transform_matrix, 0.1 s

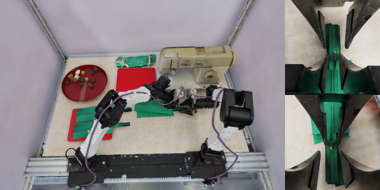R 278 -222 41, 18 91 -37, 98 -19 -1, 41. L 289 -195 48, -18 -82 -54, -98 21 1, 22. Camera -168 6 954, 51 0 -86, -4 -100 -2
right matrix: 0.084 0.981 0.176 0.278 0.361 -0.195 0.912 -0.222 0.929 -0.013 -0.371 0.041; gripper: 0.041
left matrix: -0.102 -0.978 -0.180 0.289 -0.526 0.207 -0.825 -0.195 0.844 0.011 -0.536 0.048; gripper: 0.022

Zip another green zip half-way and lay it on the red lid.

right matrix: 0.081 0.981 0.177 0.278 0.362 -0.194 0.912 -0.222 0.929 -0.010 -0.371 0.041; gripper: 0.042
left matrix: -0.098 -0.980 -0.174 0.290 -0.534 0.199 -0.822 -0.193 0.840 0.013 -0.542 0.046
